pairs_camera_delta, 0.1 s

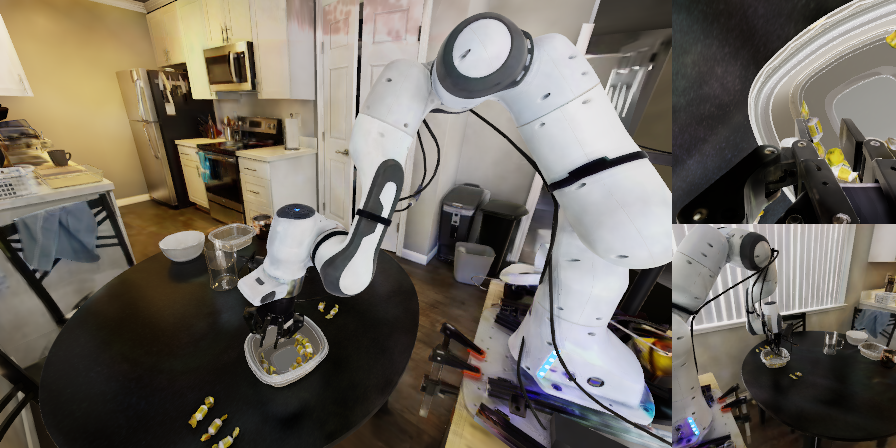R -158 280 641, -24 89 38, 97 20 15, 28. Camera 578, 0 -91 -41

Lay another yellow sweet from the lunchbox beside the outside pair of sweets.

position x=+0 y=+5 z=+2 rotation rx=+0.0 ry=+0.3 rz=-0.2 grip=+1
